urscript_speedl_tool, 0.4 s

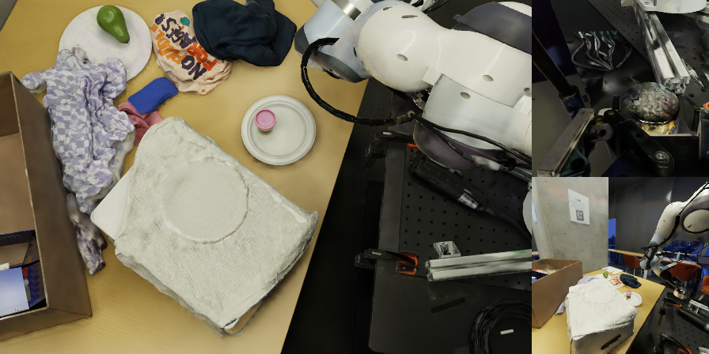R 356 1108 539, 76 46 -46, -53 4 -84, 66. Camera 1274, 0 96 29, 100 0 0

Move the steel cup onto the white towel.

speedl(in_tool([0.047, 0.111, -0.082, -0.08, -0.30, 0.37]), a=5)
rq_move(178)
